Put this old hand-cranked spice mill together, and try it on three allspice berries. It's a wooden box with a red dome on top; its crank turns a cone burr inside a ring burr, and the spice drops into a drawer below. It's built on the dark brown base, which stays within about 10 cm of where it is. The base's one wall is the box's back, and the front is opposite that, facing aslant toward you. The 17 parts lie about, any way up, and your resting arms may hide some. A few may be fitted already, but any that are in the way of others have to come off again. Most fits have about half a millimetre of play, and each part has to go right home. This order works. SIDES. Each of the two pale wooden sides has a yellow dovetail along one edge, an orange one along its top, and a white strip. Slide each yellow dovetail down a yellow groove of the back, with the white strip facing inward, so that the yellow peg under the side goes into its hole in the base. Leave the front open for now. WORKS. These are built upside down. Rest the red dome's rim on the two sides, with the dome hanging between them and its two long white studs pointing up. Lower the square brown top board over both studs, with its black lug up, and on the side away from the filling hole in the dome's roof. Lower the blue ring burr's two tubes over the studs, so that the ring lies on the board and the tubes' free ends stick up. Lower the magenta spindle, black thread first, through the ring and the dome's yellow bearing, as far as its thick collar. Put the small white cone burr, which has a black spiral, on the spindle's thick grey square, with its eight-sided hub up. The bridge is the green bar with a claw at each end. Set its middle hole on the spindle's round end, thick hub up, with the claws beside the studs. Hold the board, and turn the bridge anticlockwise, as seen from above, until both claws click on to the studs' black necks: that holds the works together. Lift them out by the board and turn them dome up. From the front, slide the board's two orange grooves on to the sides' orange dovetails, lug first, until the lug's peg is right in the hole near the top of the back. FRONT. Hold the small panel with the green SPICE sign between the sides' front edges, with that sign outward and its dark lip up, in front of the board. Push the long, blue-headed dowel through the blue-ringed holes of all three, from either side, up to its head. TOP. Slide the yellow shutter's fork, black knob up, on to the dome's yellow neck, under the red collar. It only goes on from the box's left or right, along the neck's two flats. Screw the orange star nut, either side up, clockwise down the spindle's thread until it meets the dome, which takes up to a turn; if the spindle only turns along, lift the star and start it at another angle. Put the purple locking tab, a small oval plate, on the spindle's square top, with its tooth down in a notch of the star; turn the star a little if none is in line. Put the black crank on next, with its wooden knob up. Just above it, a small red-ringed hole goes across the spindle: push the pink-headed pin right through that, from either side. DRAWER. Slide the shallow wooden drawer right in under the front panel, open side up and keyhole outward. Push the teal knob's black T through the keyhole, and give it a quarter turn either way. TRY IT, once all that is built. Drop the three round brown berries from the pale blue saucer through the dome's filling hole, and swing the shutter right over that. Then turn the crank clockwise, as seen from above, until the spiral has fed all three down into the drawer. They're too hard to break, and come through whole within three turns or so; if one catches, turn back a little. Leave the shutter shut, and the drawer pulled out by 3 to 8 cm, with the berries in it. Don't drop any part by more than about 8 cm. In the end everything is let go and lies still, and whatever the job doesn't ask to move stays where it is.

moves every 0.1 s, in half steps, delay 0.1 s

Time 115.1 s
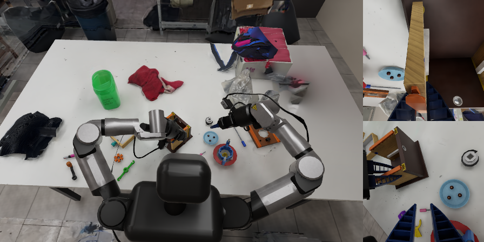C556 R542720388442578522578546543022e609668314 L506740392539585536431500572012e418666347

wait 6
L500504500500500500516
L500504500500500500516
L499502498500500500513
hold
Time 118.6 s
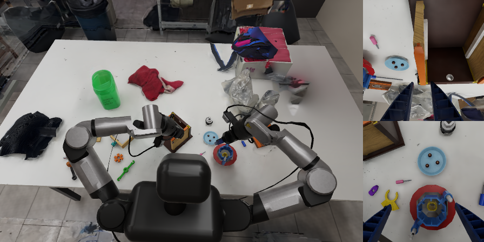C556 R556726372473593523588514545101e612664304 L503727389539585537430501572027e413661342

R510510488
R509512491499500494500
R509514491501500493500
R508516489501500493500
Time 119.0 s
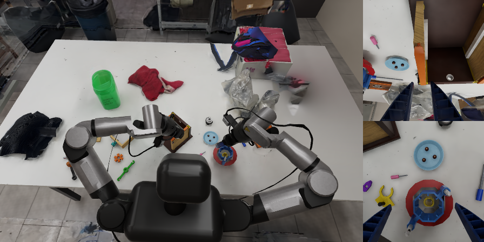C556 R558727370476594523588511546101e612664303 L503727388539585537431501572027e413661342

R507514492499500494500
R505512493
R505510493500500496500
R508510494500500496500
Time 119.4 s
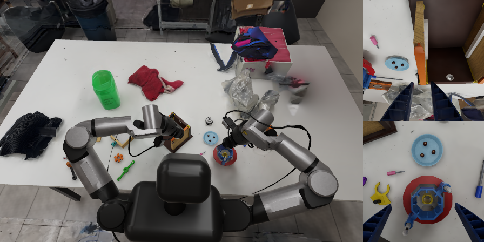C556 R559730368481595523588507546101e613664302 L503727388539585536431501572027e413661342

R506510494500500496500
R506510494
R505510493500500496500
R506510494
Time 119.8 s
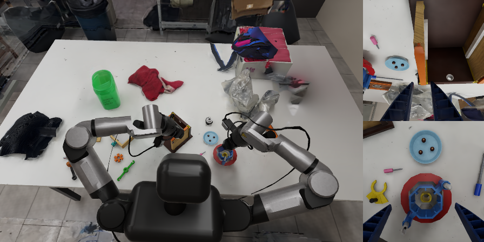C556 R560732367483596523589504546101e613664302 L503727388539585536431501572027e413661342

R504510495498500496500
R505508497
R504510495500500496500
R506510494
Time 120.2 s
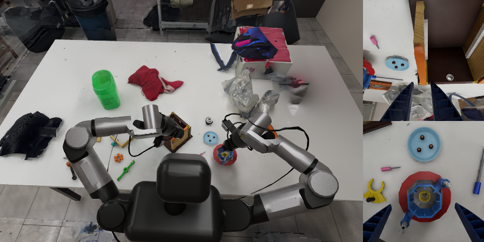C556 R560733366485596523589503546101e613664302 L503727388539585536431501572027e413661342

R505510493498500496500
R506510494
R504510495500500496500
R503506496
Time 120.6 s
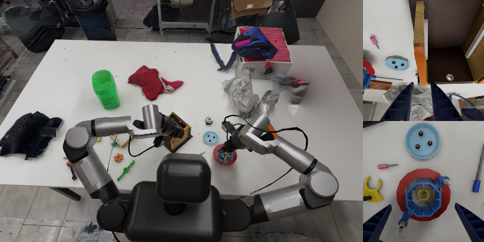C556 R561735365488597523589500546101e613665302 L503727388539585536431501572027e413661342

R501504497
hold
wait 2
R500510500
R500518500
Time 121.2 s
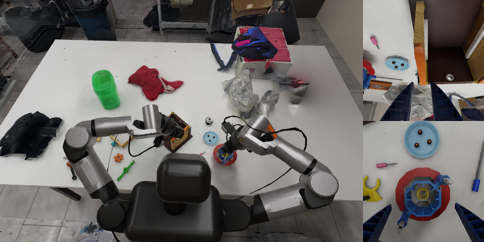C556 R562735365489597523589499546101e613665302 L503727388539585536431501572027e413661342

R500522500
R498520501
R498518501
R500516500
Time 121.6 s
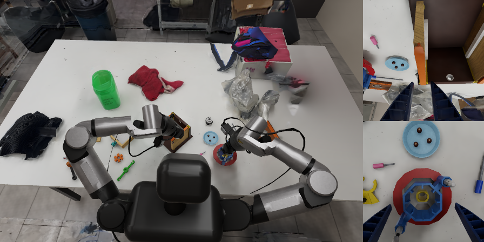C556 R561739365489597523589499546101e613665302 L503727388539585536431501572027e413661342

R500514500
R499514498
R497510499
R498510501
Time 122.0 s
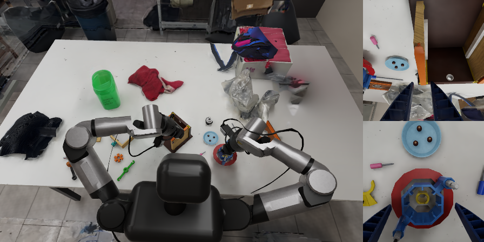C556 R561741365489597523589499546101e613666303 L503727388539585536431501572027e413661342

R499510503
R500512500
R500510500
R498510501
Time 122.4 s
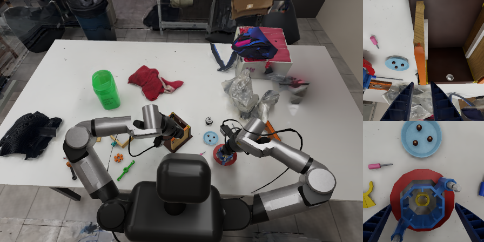C556 R561743366489597523589499546101e613666303 L503727388539585536431501572027e413661342

R498510501
R498512501
R498512501
R498510501
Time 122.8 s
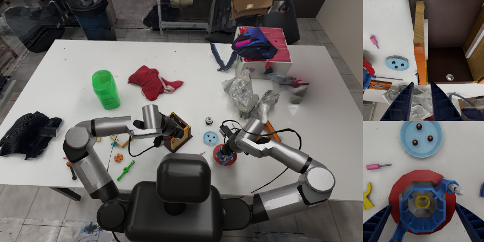C556 R561745366489597523589499546101e613666304 L503727388539585536431501572027e413661342

R500510500
R500508500
R499504498
hold
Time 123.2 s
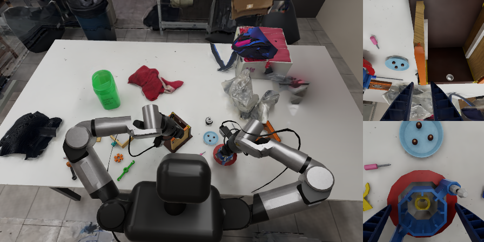C556 R561746366489597523589499546101e613667304 L503727388539585536431501572027e413661342

R499502498499500503460
R500502500499500503460
R500502500500502500460
R500500500500502500460
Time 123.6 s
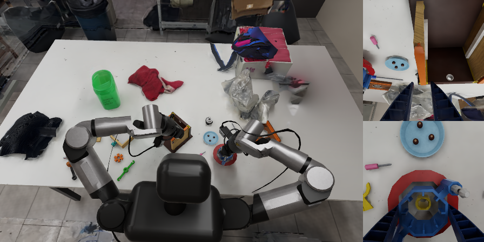C556 R561747366488597523589500546071e613667304 L503727388539585536431501572027e413661342

R500500500500498500460
R500500500500498500460
hold
hold
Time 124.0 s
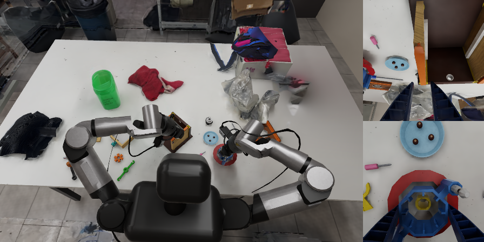C556 R561747366488597523589500546071e613667304 L503727388539585536431501572027e413661342

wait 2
R500490500
R500480500
R499474503
R498472505
R498472505
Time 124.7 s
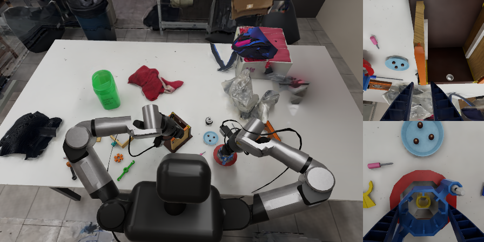C556 R561744365488597522589500546071e613666304 L503727388539585536431501572027e413661342

R500472504
R500472504
R500472504
R497472504
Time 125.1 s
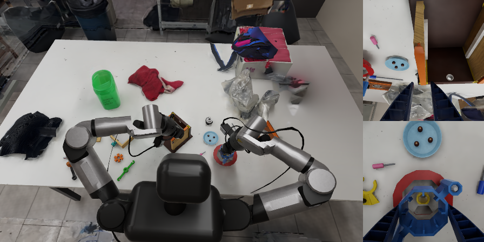C556 R561739365488597522589500546071e613665303 L503727388539585536431501572027e413661342

R497472504
R498470505
R500470504
R497472504
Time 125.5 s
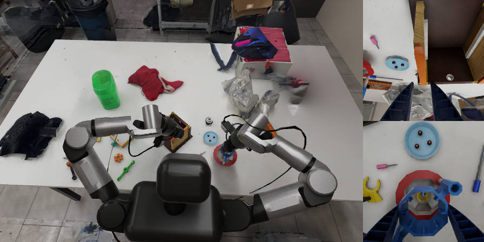C556 R561734365488597522589500546071e612664303 L503727388539585536431501572027e413661342

R497472504
R497472504
R497472504
R499474503
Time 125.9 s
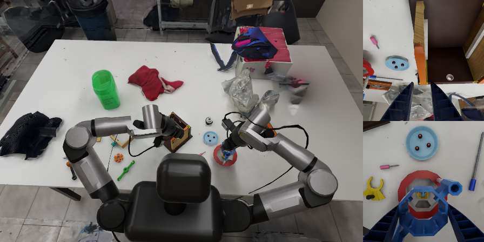C556 R561730366488597522589500546071e612664303 L503727388539585536431501572027e413661342

R499472503
R497482504
R497490504
R498496501
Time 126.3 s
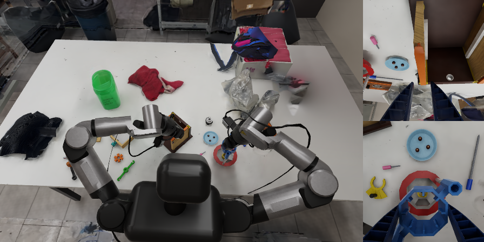C556 R561726366488597522589500546071e612663303 L503727388539585536431501572027e413661342

R499496503
R497496504
R498496501
hold
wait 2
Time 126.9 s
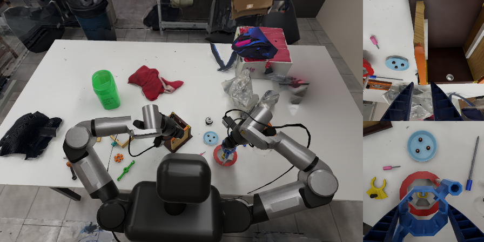C556 R561726366488597523589500546071e611663304 L503727388539585536431501572027e413661342

hold
R492500511500498500490
R485502519500494500490
R481502524500490500490
R484502525500492500490
R484504525499492498490
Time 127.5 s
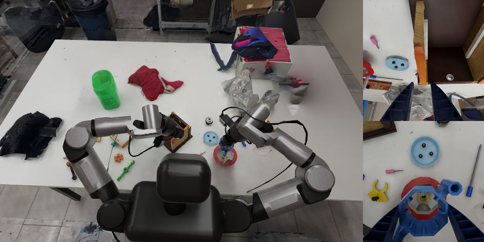C556 R558725369487597523586500551071e610662307 L503727388539585536431501572027e413661342

R484506525497492499490
R484506522497492499490
R484508522500494500490
R484512522500494500490
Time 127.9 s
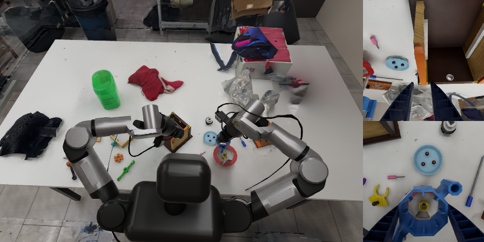C556 R554725374486597522583500556071e607662313 L503727388539585536431501572027e413661342

R484514522497494499490
R484514522497494499490
R485514524
R485514524500496500490
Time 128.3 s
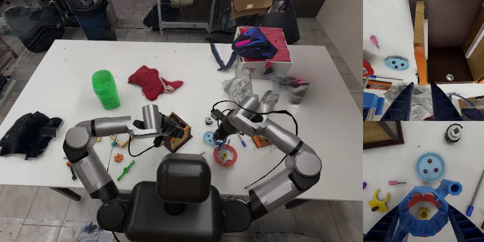C556 R551727378485597520580500559071e604662318 L503727388539585536431501572027e413661342

R484514522500494500490
R490510515
R491512516499496498490
R488514520499494498490
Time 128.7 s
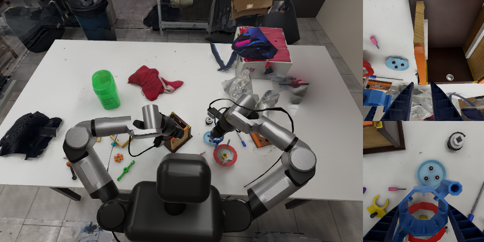C556 R548728382484597520579500562071e602663321 L503727388539585536431501572027e413661342

R486518521
R486518521500496500490e482496517
R484518522500494500490e482494517
R484514522500494500490
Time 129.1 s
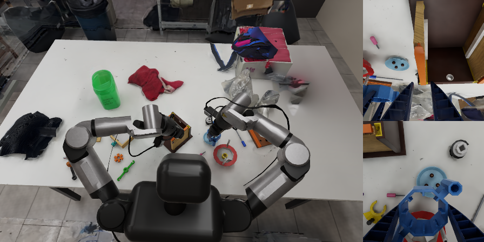C556 R545731386484597519576500565071e598663325 L503727388539585536431501572027e413661342

R484514522
R491512516498498501490
R492514515497496499490
R487516518499496498490
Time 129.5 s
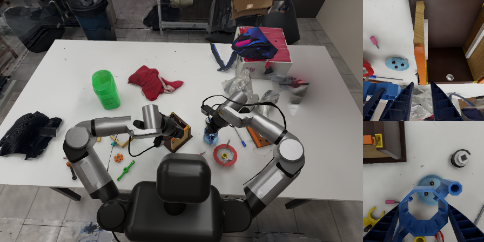C556 R542733390483597519574500568071e595663329 L503727388539585536431501572027e413661342

R485518519499496498490
R486520521500494500490
R486520521
R486520521498496501490
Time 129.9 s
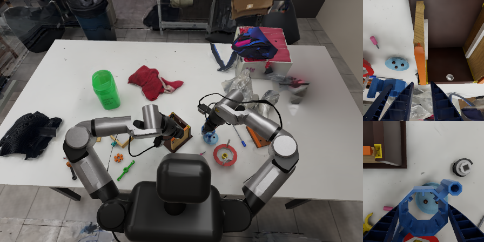C556 R539735394482597518571500570071e592664332 L503727388539585536431501572027e413661342

R486518521499494498490
R491514516e482496512
R490516515500496500490
R491516518
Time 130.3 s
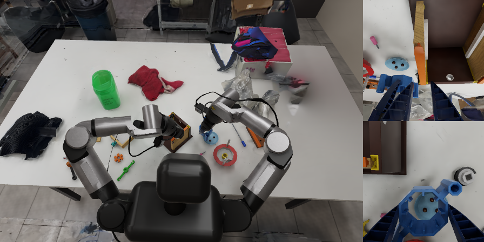C556 R536738397482597517569500572071e588665336 L503727388539585536431501572027e413661342

R487518518500496500490
R487522518497494499490
R486522521497494499490
R488522520500496500490
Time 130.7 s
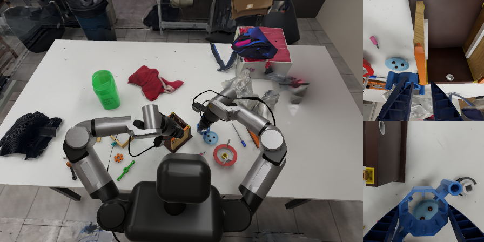C556 R533741402481597517566500575071e584667339 L503727388539585536431501572027e413661342

R487522518500496500490
R491516514
R491518514500496500490
R491522514500494500490
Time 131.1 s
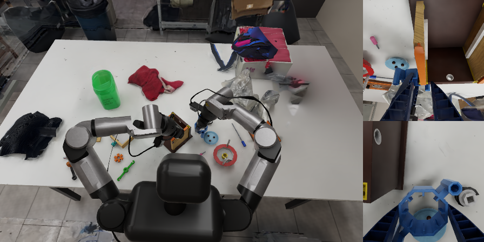C556 R530744405480597516563500577071e581669342 L503727388539585536431501572027e413661342

R491524514e479506511
R491522514500496500490e481504510
R496518514
R494516510500496500490
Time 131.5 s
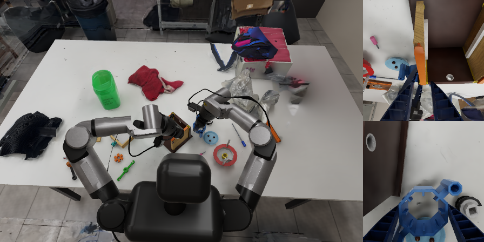C556 R528748408479597516560500580071e577671344 L503727388539585536431501572027e413661342

R493518508
R495518507499498498490
R495514507499496498490
R498510505
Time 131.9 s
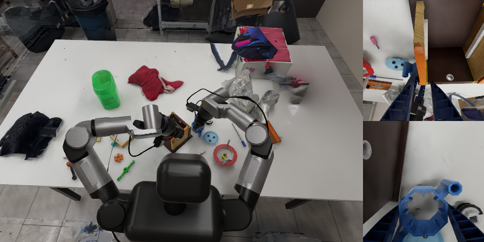C556 R526750410479597515558500581071e575672345 L503727388539585536431501572027e413661342

R502512504
R501514502
R498516501
R499514503
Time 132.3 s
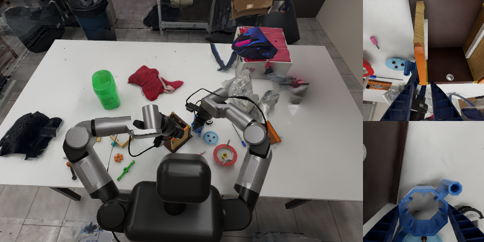C556 R526751410479597515558500582071e574673346 L503727388539585536431501572027e413661342

R502514504500498500490
R502514504
R501514502
R501514502
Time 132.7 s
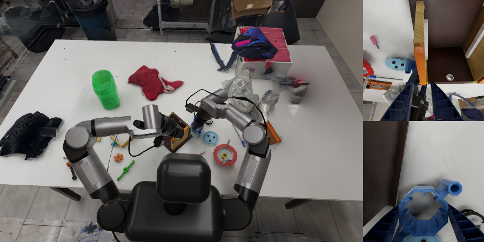C556 R525753411478597515557500582071e574674346 L503727388539585536431501572027e413661342

R502514504
R502514504
R501514502500498500490
R501516502
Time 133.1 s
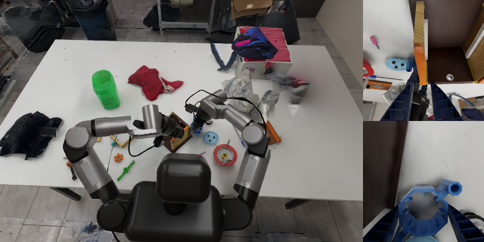C556 R525755411478596515557500582071e573675347 L503727388539585536431501572027e413661342

R503512501
R503508501
R503504501
R503504501
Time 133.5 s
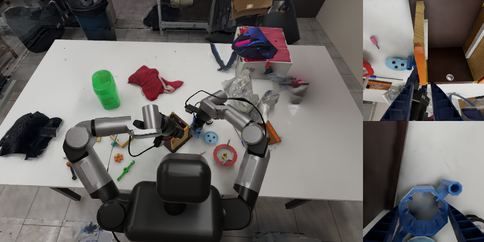C556 R525756411478596515556500583071e573676347 L503727388539585536431501572027e413661342

R503504501
R503504501
R503504501
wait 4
R500504500
R500506500
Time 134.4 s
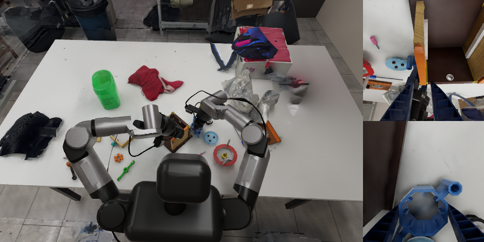C556 R525757411478596515556500583071e573676347 L503727388539585536431501572027e413661342

R499508498
R499508498
R501506497
hold
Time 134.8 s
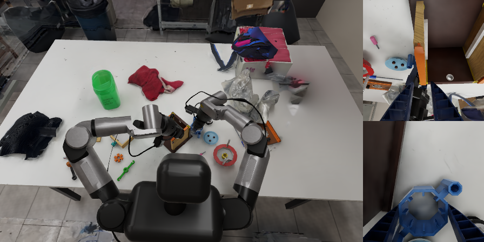C556 R525758412478596515556500583071e573677347 L503727388539585536431501572027e413661342

hold
hold
R500500500500500500514
R500500500500500500514
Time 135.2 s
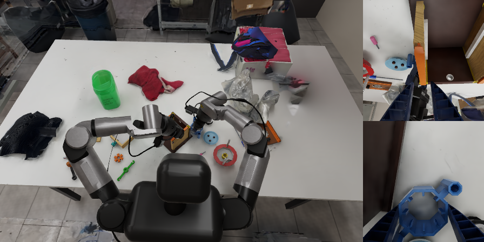C556 R525758411478596515556500583071e573677347 L503727388539585536431501572027e413661342

R500500500500500500511
hold
hold
hold
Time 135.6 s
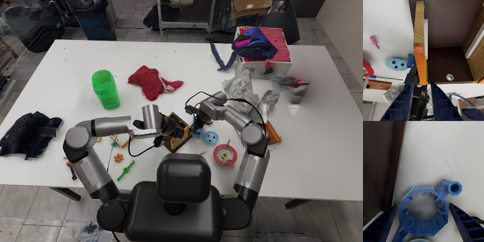C556 R525758411478596515556500583083e573676347 L503727388539585536431501572027e413661342

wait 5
R505472497
R512442496500496500500
R517446498501494502500
R520468499501494502500
R524484494500494500500
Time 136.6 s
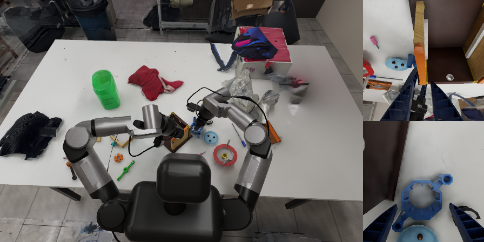C556 R527751411478597514554500584083e575674346 L503727388539585536431501572027e413661342

R521482493500494500500
R522482491501494502500
R521482493501492502500
R515486494
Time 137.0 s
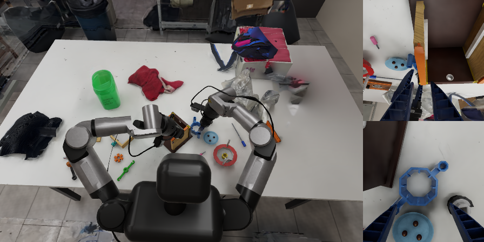C556 R534748409478597513550500587083e579672344 L503727388539585536431501572027e413661342

R515492494500496500460
R521492493500494500460
R525492491499492503470
R527494490499492503489
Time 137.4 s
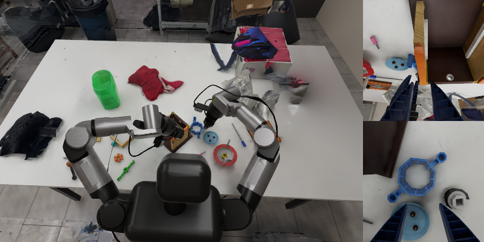C556 R538747408477597512546500589046e582672342 L503727388539585536431501572027e413661342

R527496490500492500500e514488488
R525494491500492500500e512486489
R528492494500492500500
R524494494
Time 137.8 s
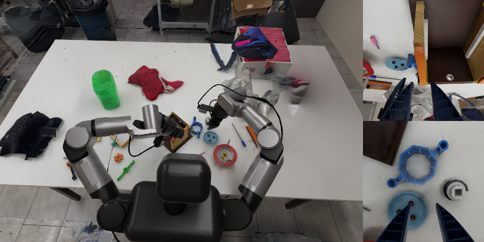C556 R543746406476597510540500592040e585671340 L503727388539585536431501572027e413661342

R523496492500492500500
R523496488500486500500
R524494485500484500500
R525494487499486503500
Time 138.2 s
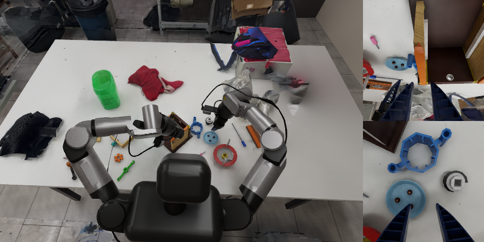C556 R548745405476597509534500594040e587670339 L503727388539585536431501572027e413661342

R516496492499490503500
R517498489500480500500e502492495
R516498483500466500500e502492495
R522498482500464500500
